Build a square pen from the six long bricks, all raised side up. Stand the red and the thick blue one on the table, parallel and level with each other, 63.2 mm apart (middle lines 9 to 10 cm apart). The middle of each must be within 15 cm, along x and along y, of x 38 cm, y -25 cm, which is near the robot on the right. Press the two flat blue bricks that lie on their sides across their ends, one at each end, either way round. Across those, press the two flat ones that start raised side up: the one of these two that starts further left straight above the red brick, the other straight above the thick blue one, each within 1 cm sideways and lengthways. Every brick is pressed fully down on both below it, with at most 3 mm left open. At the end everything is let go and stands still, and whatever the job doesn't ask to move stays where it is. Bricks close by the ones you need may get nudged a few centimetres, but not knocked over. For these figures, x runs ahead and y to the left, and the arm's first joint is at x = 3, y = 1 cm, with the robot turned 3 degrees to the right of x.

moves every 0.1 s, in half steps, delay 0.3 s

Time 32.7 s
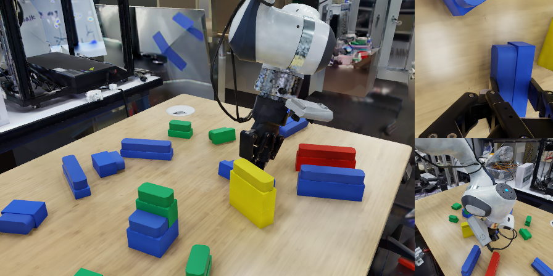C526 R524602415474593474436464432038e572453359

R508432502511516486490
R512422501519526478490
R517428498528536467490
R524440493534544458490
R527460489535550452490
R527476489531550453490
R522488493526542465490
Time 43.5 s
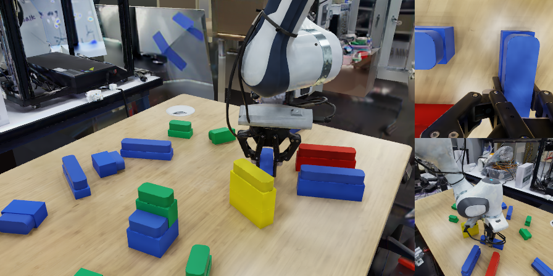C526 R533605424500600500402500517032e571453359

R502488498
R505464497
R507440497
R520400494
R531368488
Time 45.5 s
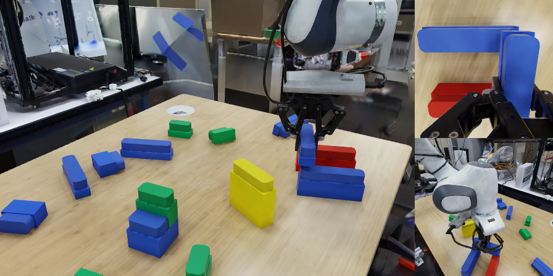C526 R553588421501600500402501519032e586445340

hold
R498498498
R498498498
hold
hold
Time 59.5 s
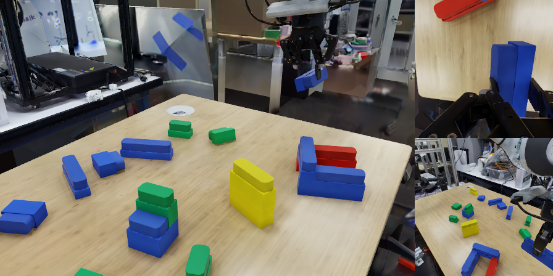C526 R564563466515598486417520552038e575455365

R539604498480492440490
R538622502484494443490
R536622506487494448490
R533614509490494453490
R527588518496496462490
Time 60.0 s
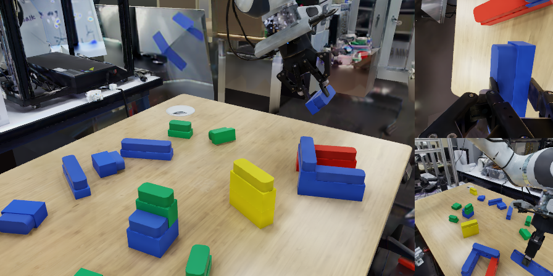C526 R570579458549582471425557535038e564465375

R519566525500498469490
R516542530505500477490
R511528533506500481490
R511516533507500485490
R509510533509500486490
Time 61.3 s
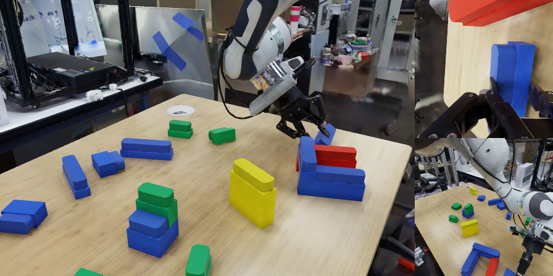C526 R573600455563570466435571527038e554480385

R503502513503500495490
R503502505
hold
R501502496
R501502496
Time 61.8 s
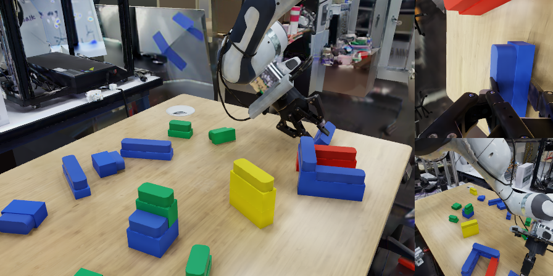C526 R574600459566568469439573530038e553483386

R501502496
R501502496
R501502496
R501502496
hold
R501502496
R501502496498500500514
R501502496498500500505
R498500498498500500505
R496498499
R487488505
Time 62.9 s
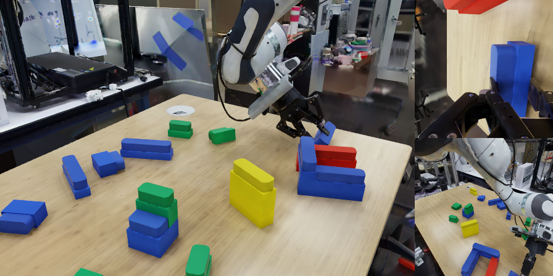C526 R574601459566568469439573530041e552483386

R482486508
R473478513501500504500
R464470515503500507500
R464452517508502520500
R464438515512502531500
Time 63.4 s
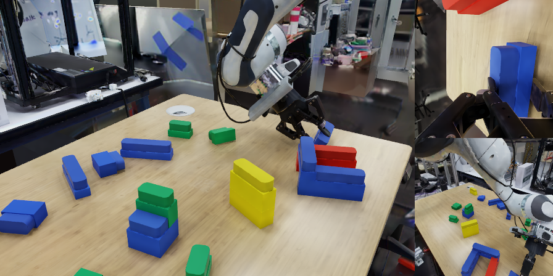C526 R574601459567568469439574529043e552483386

R476416509518502547500
R492398500524502560500
R507386487526500571500
R517378477527498575500
R519402467527496573500
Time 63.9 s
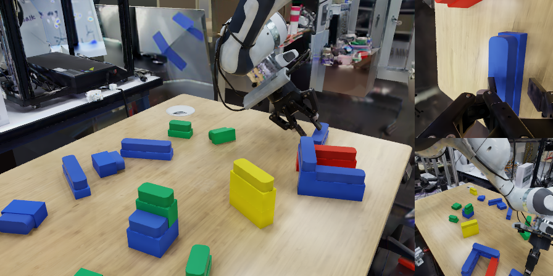C526 R569596465556579476430561537043e557476382

R516430463528496571500
R508486461525494563500
R504528464521494554500
R497544469516494538500
R493542476512494529500
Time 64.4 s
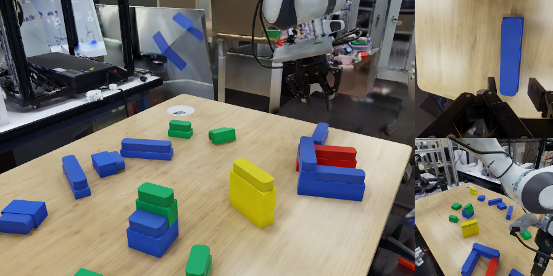C526 R574583467519598492413520545043e572459371

R487516485508494518500
R485498493505492513500
R484486499504494509500
R485482501505494507500
R488482499505494507500
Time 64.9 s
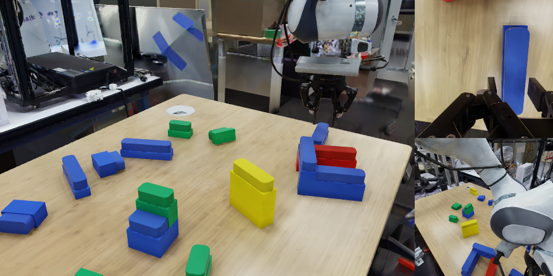C526 R576592463504600498411504546043e577456369

R488482499503494507500
R491482496503496507500
R495484495
R497486493
R499492494
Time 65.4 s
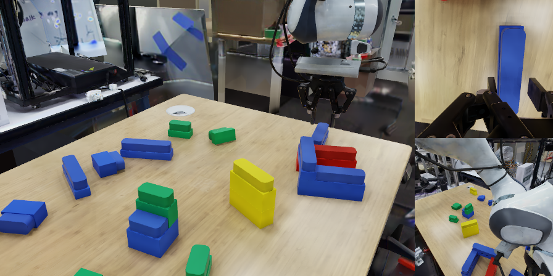C526 R574592463502600500410502545043e578456368

R499498496
hold
R500504500
R500504502
R499504504
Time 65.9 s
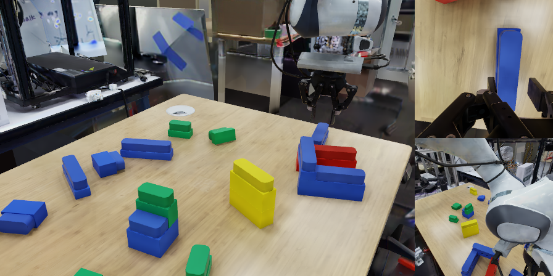C526 R574590462500600500410500544043e579455367

R499502504
R501502504
R501502504
R501502504
R501502504
R499512504500500500510
R499520504500500500511
R499542504498498498508
R499562504
R499572506
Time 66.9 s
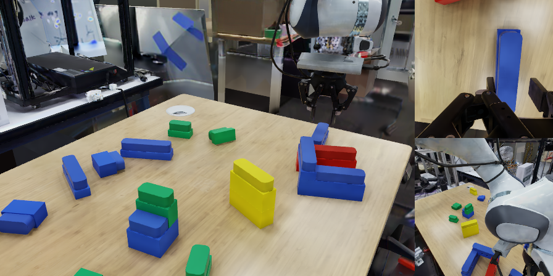C526 R574590462500600501410499544049e579455367

R501576506
R503564507
R502550509
R502532511
R499518512
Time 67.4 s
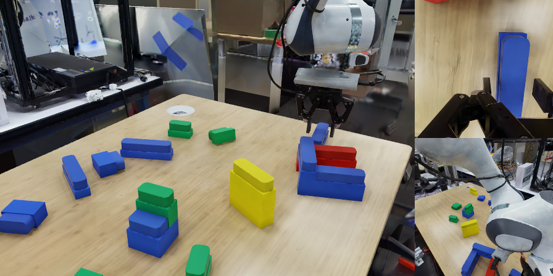C526 R574601462501600500410501544054e576458372

R499508512
R499504512
R500504510
R500504510
R498504508
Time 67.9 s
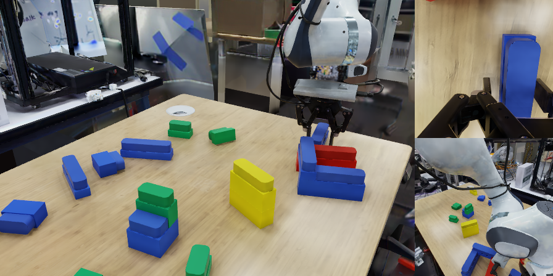C526 R574605462501600500410501544054e575461375

R499504504
hold
hold
hold
hold
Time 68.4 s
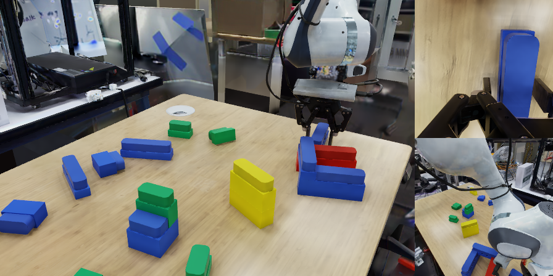C526 R574605463501600500410501543054e575461376

hold
R500498498500500500460
R500498498500500500460
R500498498500500500460
R500498498500500500460
R500498498500500500468
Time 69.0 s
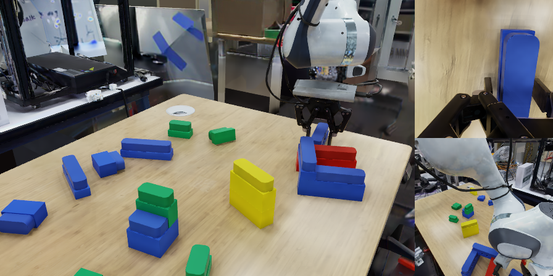C526 R574606463501600500410501543041e575462376

R500498498500500500468
R500492498500500500468
R500486498
R501462494
R500436490
R502398470500496500490
R507368450498494500490
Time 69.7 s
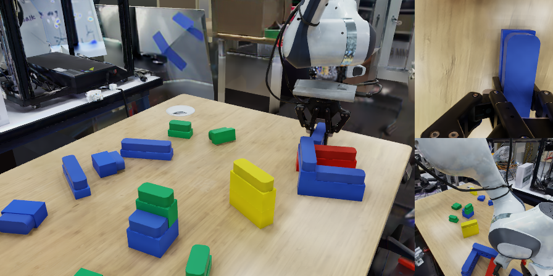C526 R574605463501600500410501543032e576460375

R512364417498490498490
R514370388498488498490
R514416358500484498490
R513458337500484498490
R514500321498480498490
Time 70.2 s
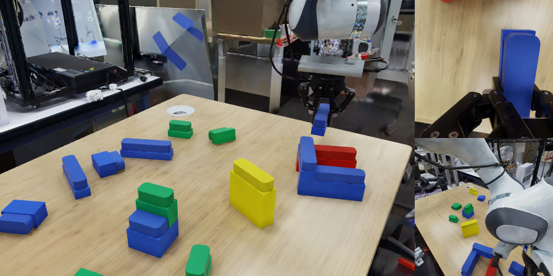C526 R574587459500600500407500538032e580453363

R513524317500478500490
R511528335504480501490
R510524351506480501490
R506516387506484501490
R503510419506486501490
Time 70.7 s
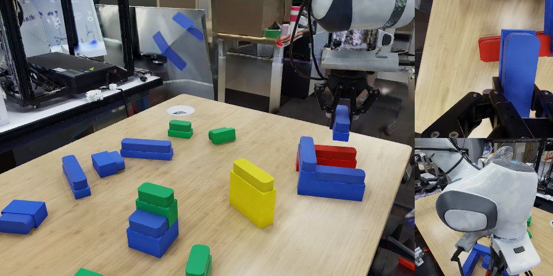C526 R577585432501600497404502527032e589446343

R502506453506492501490
R503506476506494501490
R504504489506496501490
R503502495506498501490
R505500495
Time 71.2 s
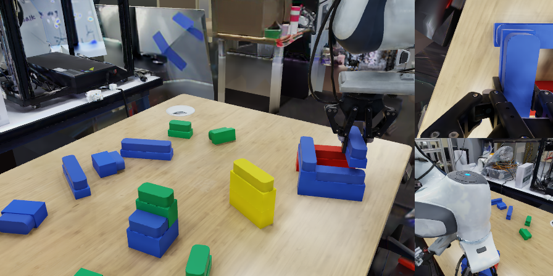C526 R577588418501600498402501520032e593444334

R505500495
R505498495
R505498495
R503498495
R501498496
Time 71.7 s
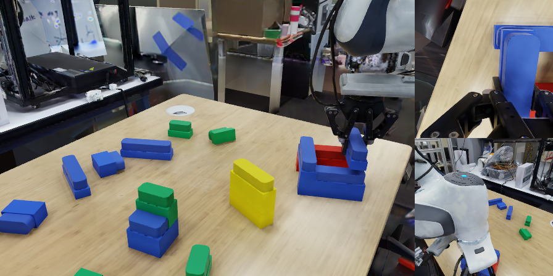C526 R577589417500600499402500520032e594444333

R497498497
R494498499
R496498501
R498500502
hold
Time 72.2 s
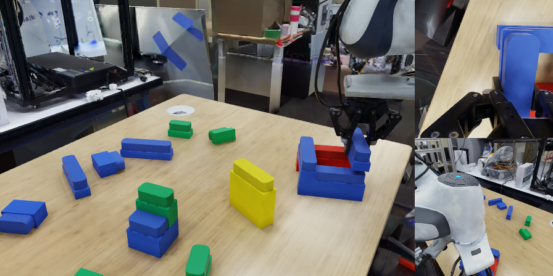C526 R578588417500600501402500519032e595444332

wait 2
R500504500
R500506500
R500510500
R500516500
R502522500
R502528500
R502532502
R500532502
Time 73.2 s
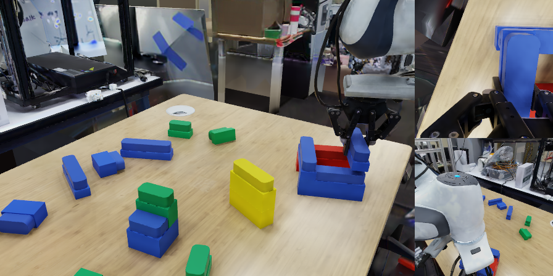C526 R577589416500600501402499519032e595444332

R500532502
R499530504
R499526504
R499524504
R500524502
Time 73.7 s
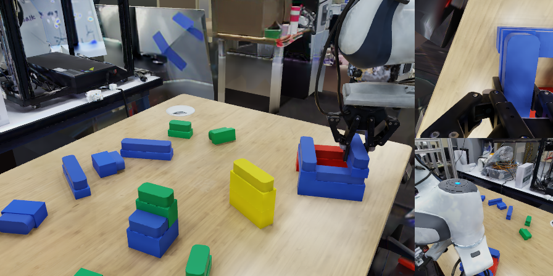C526 R578592416500600501402500518032e593444335

R500522502
R498522502
R498522502
R500520502
R500520502
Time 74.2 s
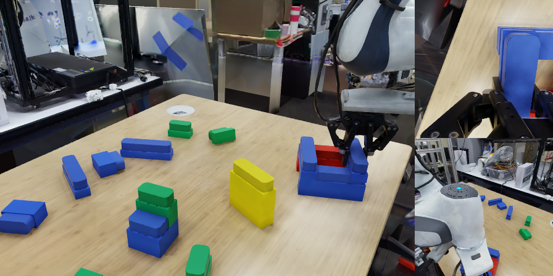C526 R578595416501600501402500519032e592445338

R500518502
R500516502
R500514502
R500512502
R500512502
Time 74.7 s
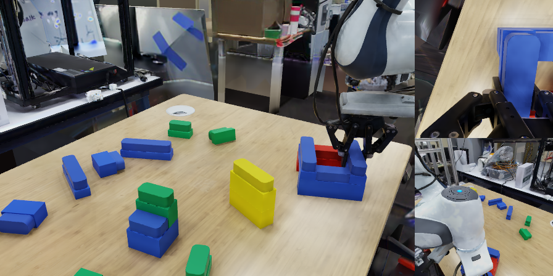C526 R578596416500600501402500520032e591445340

R500512502
R500512500
R502512500
R502512500
R502512500
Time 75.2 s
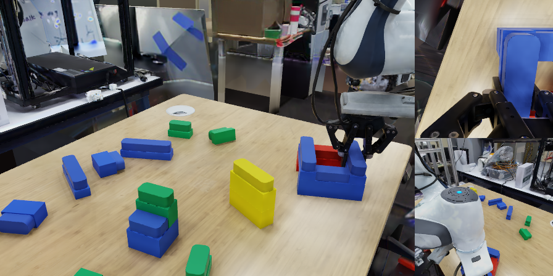C526 R577596417499600501402499520032e591445340

R502512500
R502512500
R502512500
R502510500498498498526
R500510500498498498526
R502504500498498498526
R502498502498498498519
R501472506500498500510
R498448508
